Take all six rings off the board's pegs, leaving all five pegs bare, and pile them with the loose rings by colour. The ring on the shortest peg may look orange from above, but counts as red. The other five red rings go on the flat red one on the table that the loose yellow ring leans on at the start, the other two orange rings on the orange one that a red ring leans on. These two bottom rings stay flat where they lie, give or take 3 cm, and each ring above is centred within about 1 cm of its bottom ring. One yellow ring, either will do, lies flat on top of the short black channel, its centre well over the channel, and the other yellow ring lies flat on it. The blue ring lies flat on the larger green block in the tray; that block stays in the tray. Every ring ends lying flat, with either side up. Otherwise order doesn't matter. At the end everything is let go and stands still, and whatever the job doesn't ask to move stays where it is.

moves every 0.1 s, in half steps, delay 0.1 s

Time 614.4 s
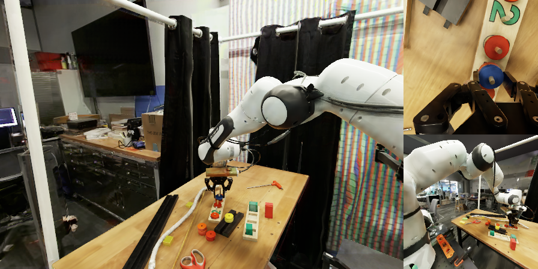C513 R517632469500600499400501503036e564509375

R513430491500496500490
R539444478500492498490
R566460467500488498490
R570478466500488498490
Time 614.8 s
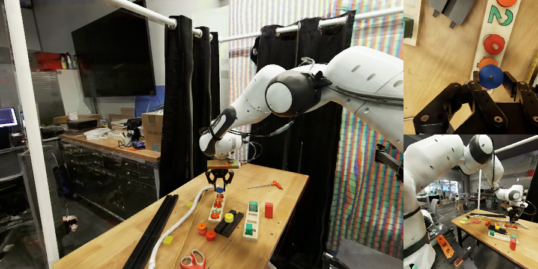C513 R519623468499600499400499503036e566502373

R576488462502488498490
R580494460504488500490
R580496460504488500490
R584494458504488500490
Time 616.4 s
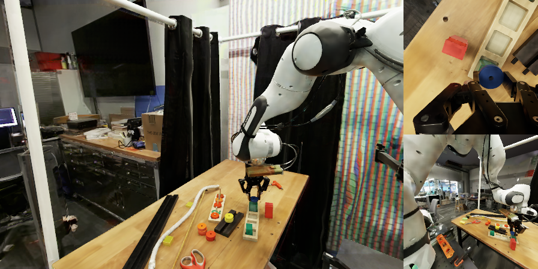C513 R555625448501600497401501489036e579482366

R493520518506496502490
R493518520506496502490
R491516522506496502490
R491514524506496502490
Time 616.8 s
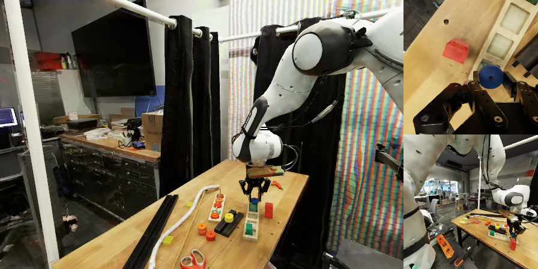C513 R555626447501600497401501489036e579482366

R491512526506496502490
R491512526506498502490
R493512522
R493510518
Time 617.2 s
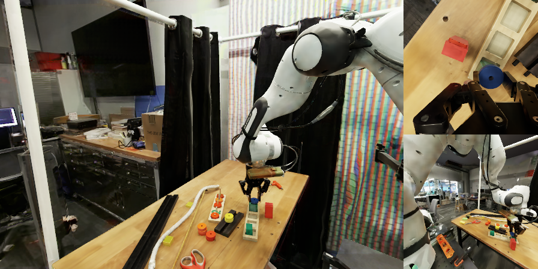C513 R555627448500600499401500488036e579482366

R493506514
R495502510
R496500506
hold
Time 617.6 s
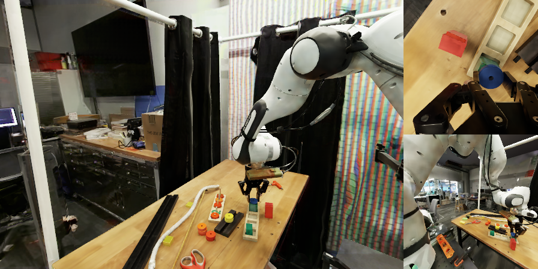C513 R554628450500600500401500487036e579484367

hold
R500498496
R500498496
R500498496
R502498496
R502498496
R502498496
R502498496
R502498496
R502498496
R502498496
R502498496
R500498496
R500498496
R500504498
R500512500
R500512502
R500514502
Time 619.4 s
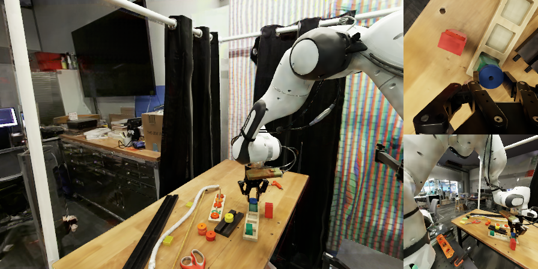C513 R554628451500600500401500488036e579484368

R498512502
R498510504
R498510504502500500522
R498508506502500500522
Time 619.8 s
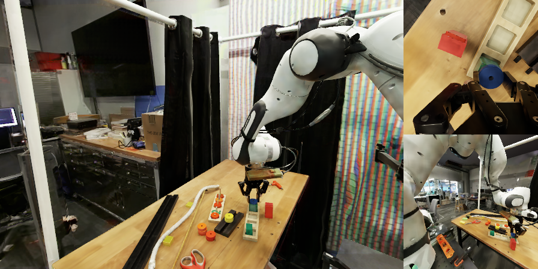C513 R554629450500600499401500488036e578484368

R498508506502500500522
R498506506502500500513
R498484504502500500505
R498460502
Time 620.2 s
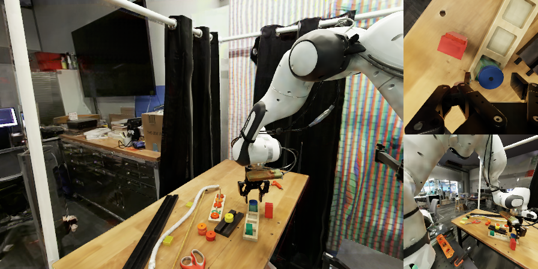C513 R554629450500600499401500488058e578485368

R477452521502504500500
R458448536502506500500
R441450547500508498500
R431462552498510498506
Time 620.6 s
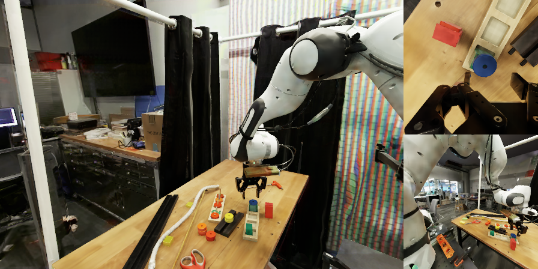C513 R551625454499600501401499488058e578484368

R427478556498512496506
R429496560498514494500
R430506564498514494500
R430510568498514492500
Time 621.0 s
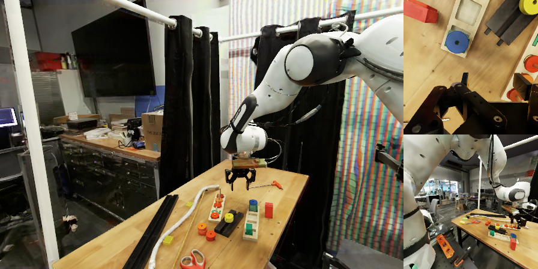C513 R539620461497600501400497492064e575488369

R430510570498512492500
R428514572498512492507
R428518574498512492507
R430522572500514492505
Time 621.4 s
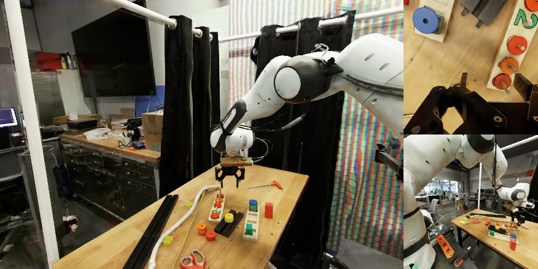C513 R528621469497600500400497497069e571498373

R445540561500512492500
R459550548500510492500
R472554535500510492500
R480548529500508494500
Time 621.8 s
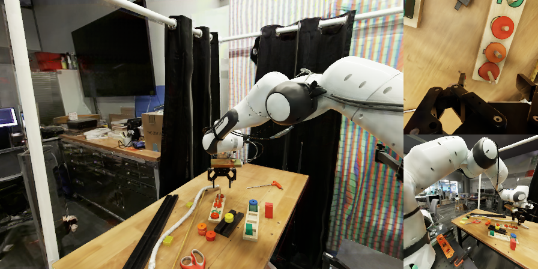C513 R520626476498600499400498501071e567510378

R487536523500508494500
R493524518500506494500
R497516514500506494500
R499512510500506496500
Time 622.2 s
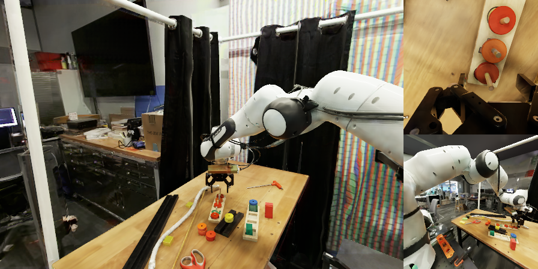C513 R518633479498600500400498503071e566518380

R502512508500506496500
R502512506500504496500
R500514506500504496500
R500510506500504496500
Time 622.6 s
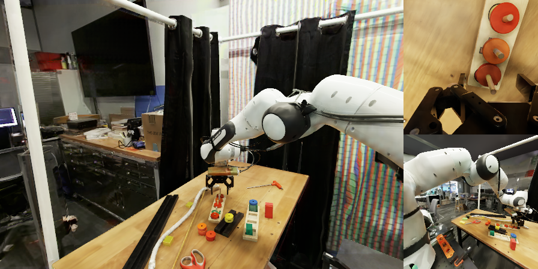C513 R518636479498600499400498503071e566521380

R498504506500504496500
R498498508500504496500
R498494506500504496500
R500494506500504496500
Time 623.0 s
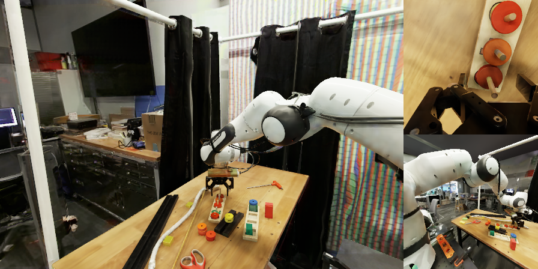C513 R518638479499600499400499503071e566522381

R500494504500504496500
R502496502
R504498502
R504498502
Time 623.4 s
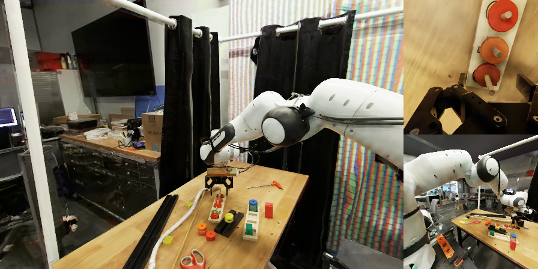C513 R518637480499600499400499505071e566523381

hold
hold
hold
R504502498
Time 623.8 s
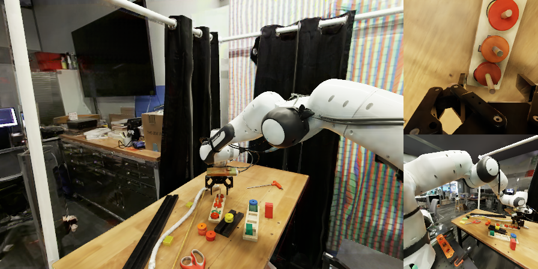C513 R518637480500600499400500505071e566523381

R508504498
R508504498500500498460
R508504498500500500460
R504502498500500500460
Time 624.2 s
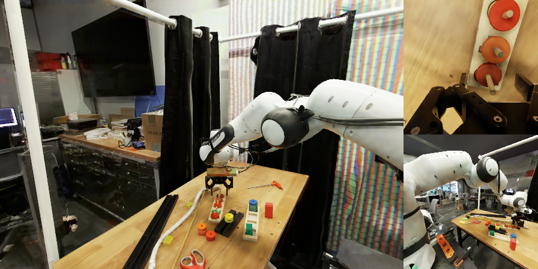C513 R518637480500600499400500505063e565524381

R504500498500500500462
R504500498500500500471
R504500498500500500480
R504502498500500500484
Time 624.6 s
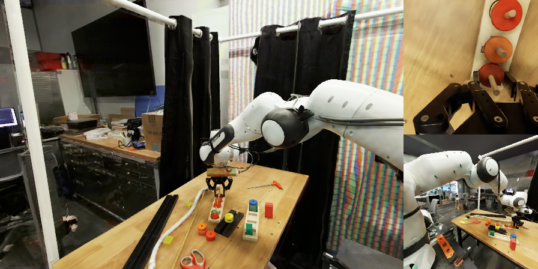C513 R518638480500600499400500505036e565524381

R502500498500500500484
R506486492500500500484
R509470484
R509456484
R507440486
R503430486
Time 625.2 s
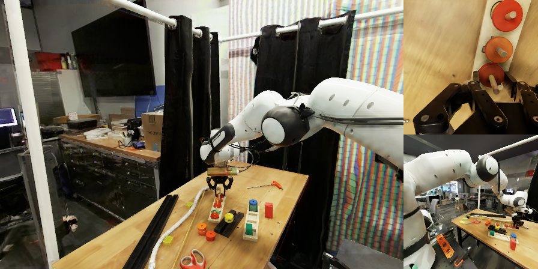C513 R519636480501600499400501505036e566522380

R503428486
R503424482
R505422480
R496430454498494498490
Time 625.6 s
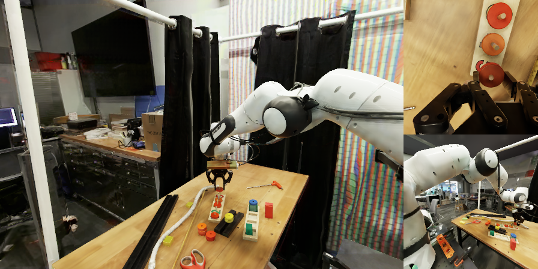C513 R519627480500600501400500505036e566516379

R488440427498488498490
R488456423498488498490
R487468409498484500490
R489478403500484502490
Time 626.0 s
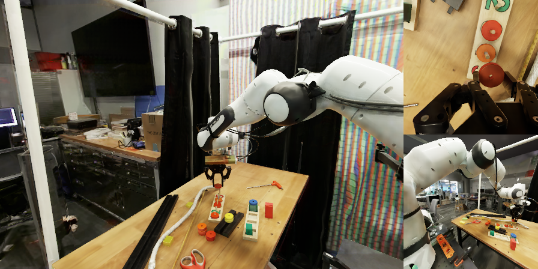C513 R516620474501600500400501502036e565507375

R492484397500482502490
R492486391502480502490
R490484387502478504490
R488482385502478504490
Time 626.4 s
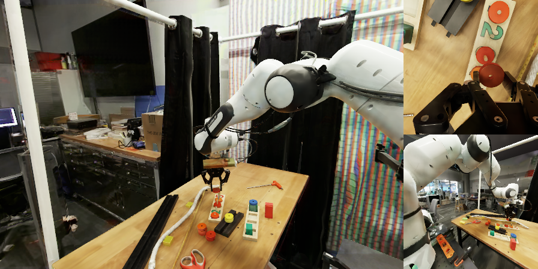C513 R513620462502600499400502495036e563499369

R488480383500478504490
R488480385500478504490
R488480387502478504490
R488480387502478504490
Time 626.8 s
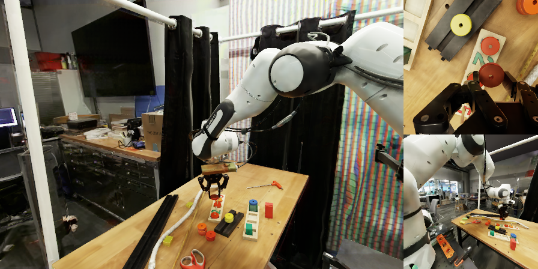C513 R510620447502600499401502486036e563491363

R488480387502478506490
R486480389502480506490
R488486391502480506490
R488492391502478504490
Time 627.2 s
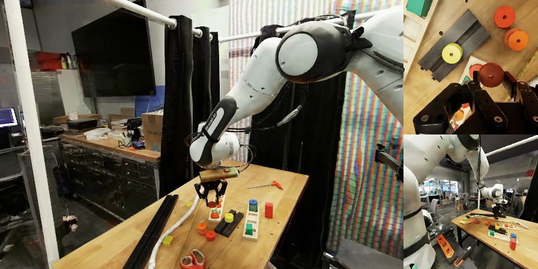C513 R507620432502600499402502478036e563485357

R490496395502478504490
R491512411504480504490
R496524432504482504490
R499530450502484504490
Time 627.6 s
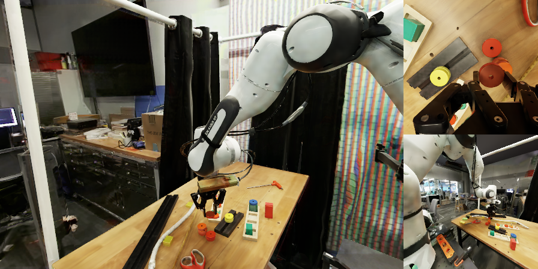C513 R504622418502600499405502470036e563481352

R500528464502486504490
R497524476502488506490
R495524486504490506490
R494524492504492506490
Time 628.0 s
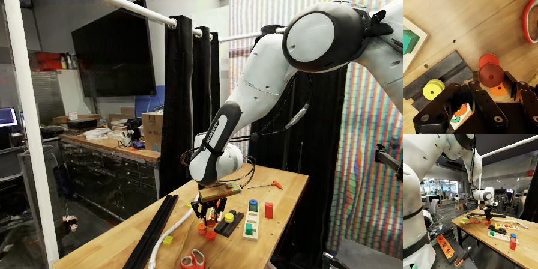C513 R505627413502600499406502466036e562481351

R494522496502492504490
R494522498502492504490
R492522500502492504490
R490522501502494506490
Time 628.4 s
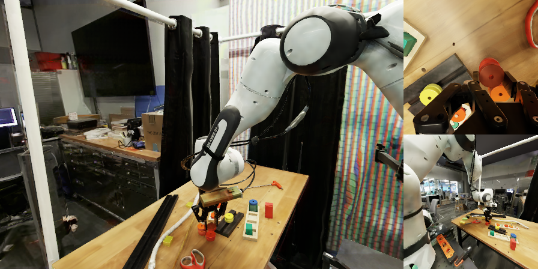C513 R505630412503600499407502465036e561483352

R490518501502494506490
R490512503502494506490
R490506503502494506490
R488502503502496506490
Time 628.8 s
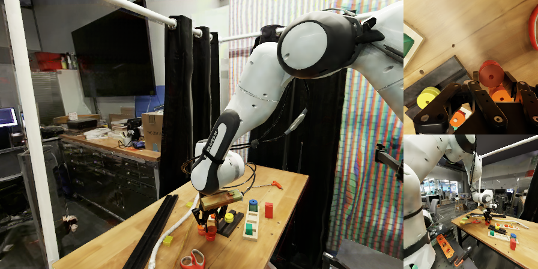C513 R505632411503600499407502464036e560484352

R488500503502496506490
R488500503502496506490
R492502502
R496502502
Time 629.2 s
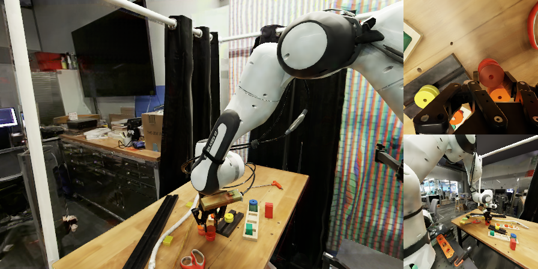C513 R504632412501600500407501463036e560484352

hold
hold
hold
hold
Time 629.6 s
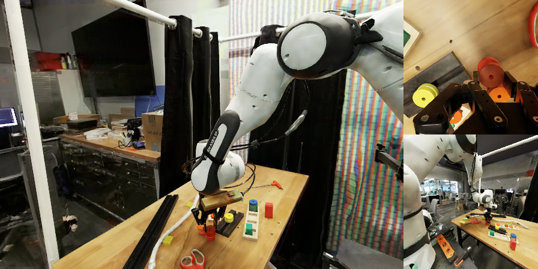C513 R504632412500600500408500462036e560484353

hold
hold
R496508502
R494514506
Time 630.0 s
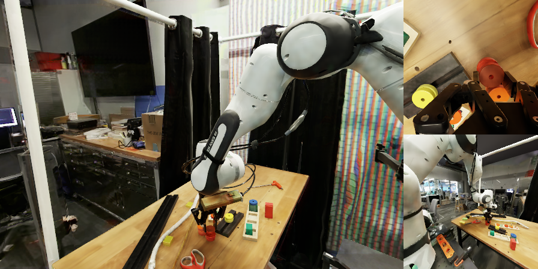C513 R504632412500600500407500462036e560484353

R494520506
R492522508
R492518508
R492514508
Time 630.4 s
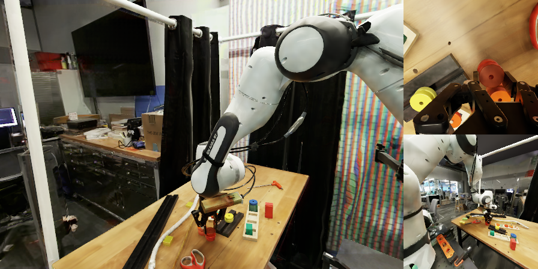C513 R504635412500600500407500462036e559486354

R492508508
R492504508
R494502508500500500522
R494500508500500500522
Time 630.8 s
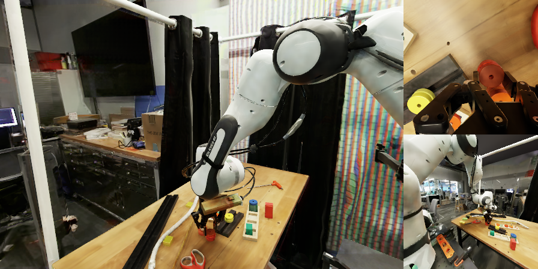C513 R504636412500600500407500462036e559487354

R496502506500500500522
R498502504500500498513
R504482498498502498505
R510460495
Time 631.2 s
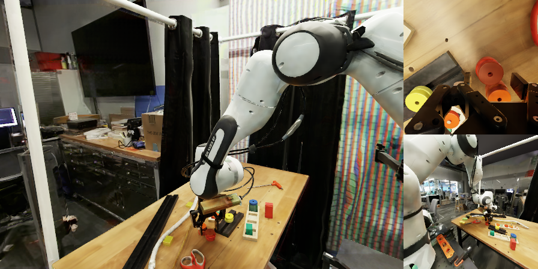C513 R503636413500600501407500462058e559487354

R515450521498508498500
R519442547498514498500
R525444561498516498500
R528456574498520496505
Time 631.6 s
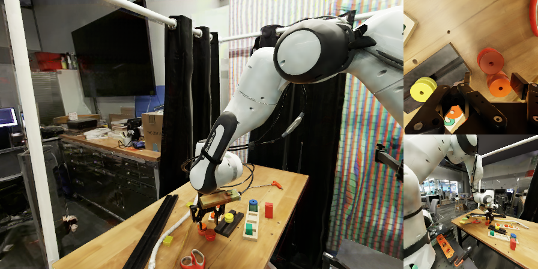C513 R503632417499600501406499465058e560486355

R530470578496520496505
R528480578496522496500
R528492582496522496500
R525500585496522496500
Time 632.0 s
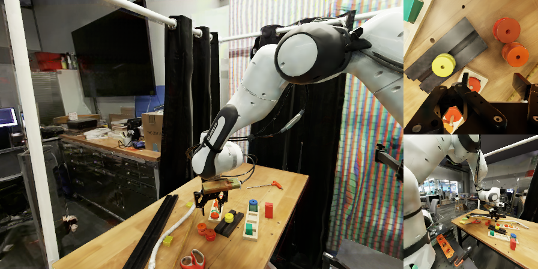C513 R507627430498600501404499473063e562487358

R524504583498522496500
R521504587498522496505
R521504589498524496505
R519502587496524496500
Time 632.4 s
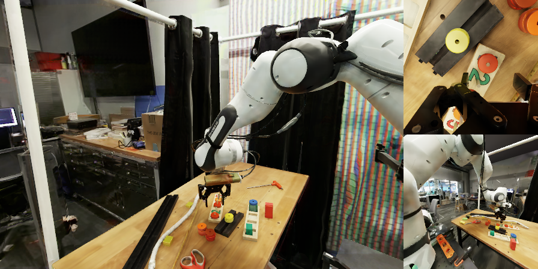C513 R510627443498600501402498482066e563491363

R519502591496524496500
R519504593498524496500
R519504591498522494500
R516516579498522494505
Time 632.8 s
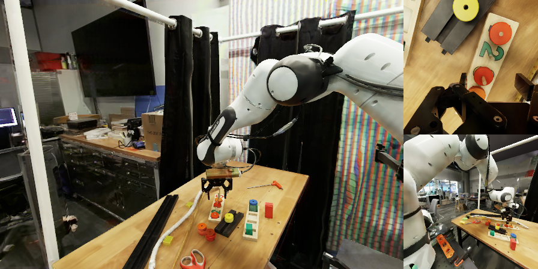C513 R514627457498600501400498492068e564498369

R512524567498520496505
R509528555498518496500
R508528544498516496500
R504520534498512494500
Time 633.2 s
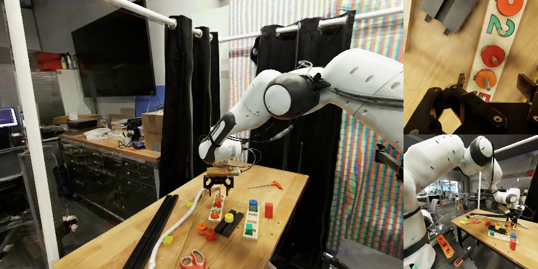C513 R516631466498600501400498500073e564505374

R503516522498510494500
R501514512498508494500
R502512506498506496500
R502512504498506496500
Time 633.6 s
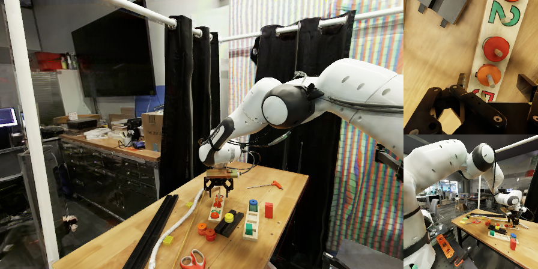C513 R516635469498600500400498502073e564511376

R504512502498506496500
R504512502498506496500
R504508502498504496500
R504502504500504496500
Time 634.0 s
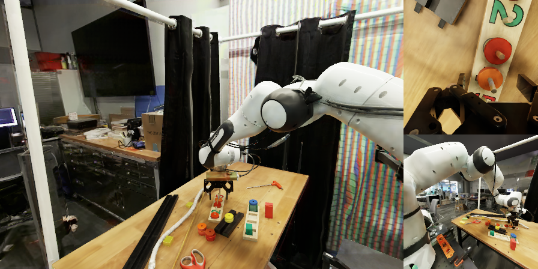C513 R516637469499600500400499502073e564513376

R504496504500504496500
R504492504500504496500
R504492504500504496500
R504492504500506496500
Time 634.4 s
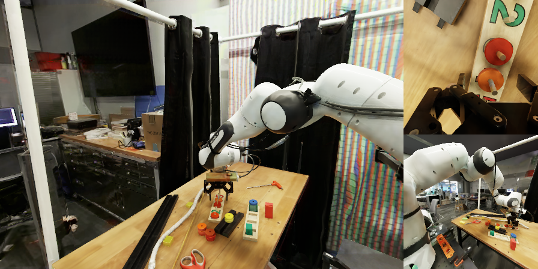C513 R516638469499600500400499502073e563513377

R506494502500504496500
R506496500
R504498498
hold
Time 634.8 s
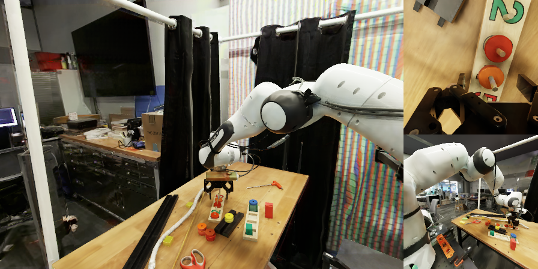C513 R517637470499600500400499504073e563513376

hold
R498502498500500498460
R498504500500500498460
R500504502500500498460
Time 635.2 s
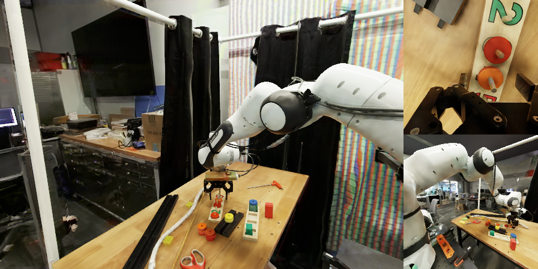C513 R516637469500600500400500505065e563513376

R500504504500500500460
R502502504500500500469
R502502502500500500479
R502502502500498500484
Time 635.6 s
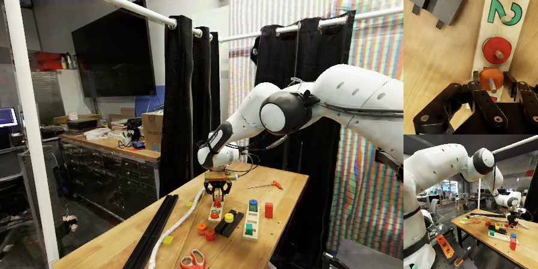C513 R516637469500600500400500505036e563514376

R502502502500498500484
R506486494500498500484
R511472487
R511456487
R511440487
R511428483
R511420481
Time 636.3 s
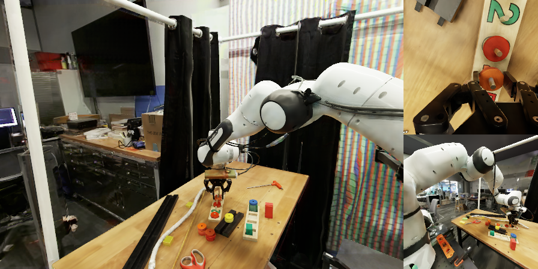C513 R516634470500600500400500505036e563512376

R502422454498494500490
R494426430498490500490
R489444401498486500490
R488462383498484500490
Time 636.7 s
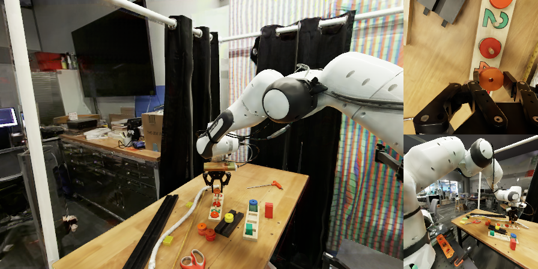C513 R514625468500600500400500503036e563505373

R490474379500482500490
R494482380502482500490
R496484380502482502490
R496484380502482504490
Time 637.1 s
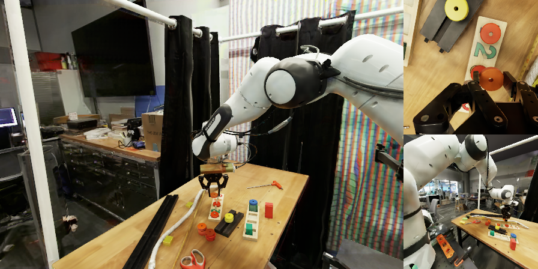C513 R510623454502600499400502496036e562497366

R496482380502482504490
R496482380502480504490
R496480380502480504490
R494482380502480506490
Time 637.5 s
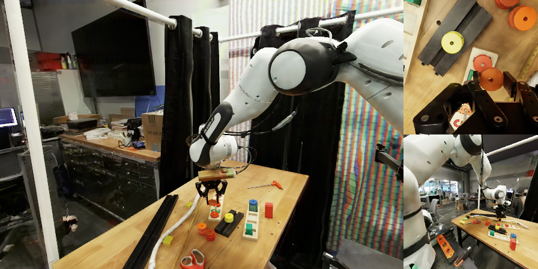C513 R508623440503600499401503489036e561490360

R494484380502480506490
R494486380502480506490
R498496390502480504490
R501506404504482504490
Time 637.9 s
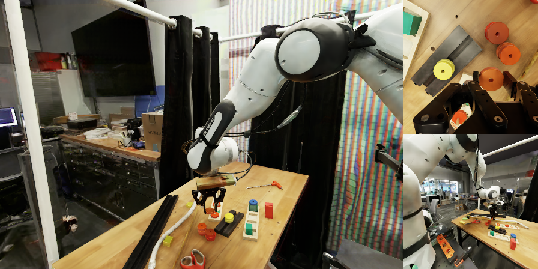C513 R505623425502600498402502481036e561485354

R502510420504486504490
R506512434504488506490
R505506448502490506490
R506506462502492506490
